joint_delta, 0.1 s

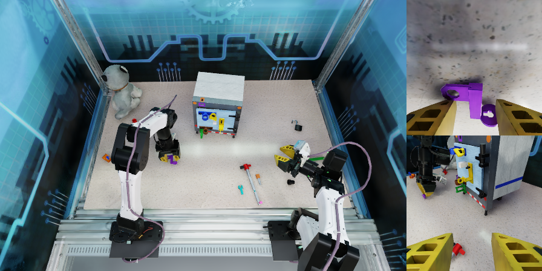R joints -25 48 23 -13 -70 -36, 243 -241 185, 63 75 -21, 76 -65 -1, 33. L joints -15 122 85 -69 11 -17, 302 190 16, -33 -11 -94, 7 -99 9, 36. Camera -151 34 984, 51 1 -86, 0 -100 -1

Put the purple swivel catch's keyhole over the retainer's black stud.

R500500500500500500501 L500500500500500500464
